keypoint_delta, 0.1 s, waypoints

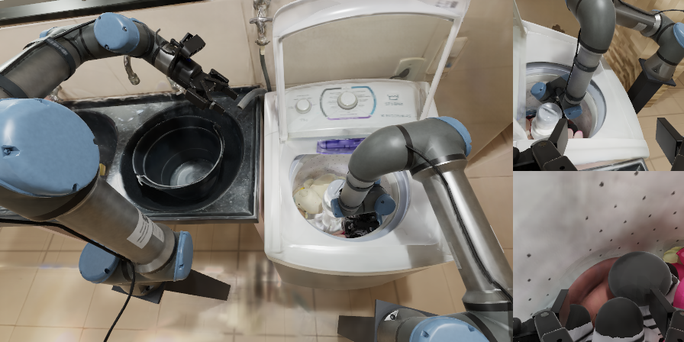R 296 1257 292, -10 78 -62, -99 0 17, 70. L -146 532 502, 76 48 -44, -30 -34 -89, 78. Camera 821, -12 87 47, 99 14 0

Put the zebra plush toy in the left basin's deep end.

R500508502460504513540502497 L500500499502501506498498498
